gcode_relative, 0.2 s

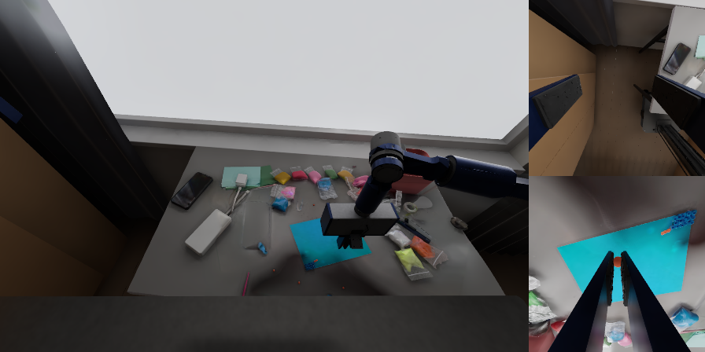R 381 -227 54, 0 -1 -100, 0 100 -1, 7. L 531 593 376, 18 0 -98, -1 -100 0, 86. Base. Head 0 49. Camera 117 -2 646, 66 0 -75, 0 -100 0

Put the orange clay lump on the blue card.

T1 G91 G1 X5.3 Y3.6 Z-0.8 A-0.1 B0.0 C0.8 S0.0
